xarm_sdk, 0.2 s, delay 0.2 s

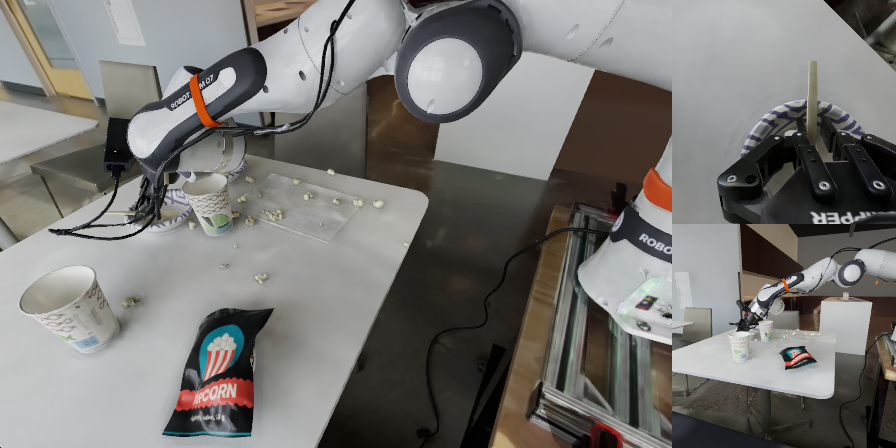R 867 296 38, 49 38 -78, 79 -58 22, 24. Camera 173 530 447, 46 -64 -62, -82 -57 -3
arm.set_servo_cartesian([867.1, 296.0, 38.1, 164.6, -35.7, 62.7])
arm.set_gripper_position(233)

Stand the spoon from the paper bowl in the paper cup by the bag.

arm.set_servo_cartesian([870.2, 296.5, 35.2, 163.8, -34.8, 61.9])
arm.set_gripper_position(231)
